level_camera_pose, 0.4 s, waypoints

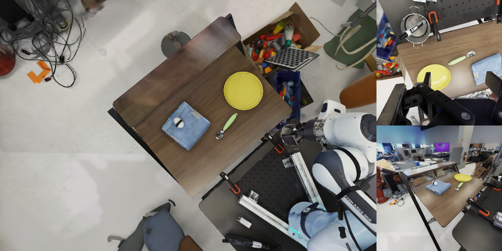R 376 1070 110, -23 97 7, -86 -16 -48, 87. Camera 1405, 0 99 12, 100 0 0
R594768278477597507414484452087

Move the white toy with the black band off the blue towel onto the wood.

R582771280
